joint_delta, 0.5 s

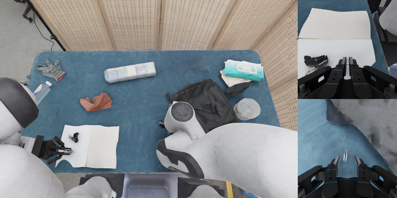R joints 14 2 14 -164 -5 166 2, 311 -82 47, 1 -1 -100, -25 -97 1, 31. L joints -1 27 56 -150 -45 110 139, 172 416 38, 0 -71 -70, -100 -5 5, 6. Camera 157 8 853, 36 4 -93, 7 -100 -1

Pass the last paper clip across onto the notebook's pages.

R494531496519489505504499 L513508487513476498526511
